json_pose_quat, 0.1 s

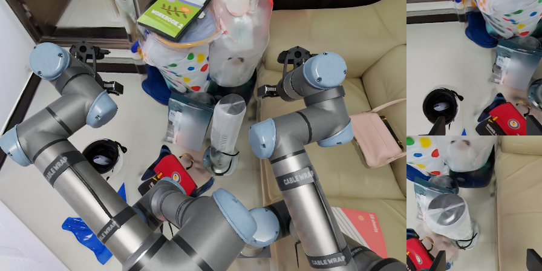R 372 -266 851, 48 1 -88, 0 -100 -1, 88. L 393 296 840, 46 0 -89, -5 -100 -2, 87. Camera -139 -8 1492, 49 -2 -87, -1 -100 2
{"right": {"position": [0.372, -0.266, 0.851], "rotation": [0.006, -0.968, 0.004, -0.250], "gripper": 0.088}, "left": {"position": [0.393, 0.296, 0.840], "rotation": [0.005, -0.971, 0.029, -0.237], "gripper": 0.087}}

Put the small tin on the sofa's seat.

{"left": {"position": [0.442, 0.373, 0.786], "rotation": [0.029, -0.971, 0.132, -0.199]}}
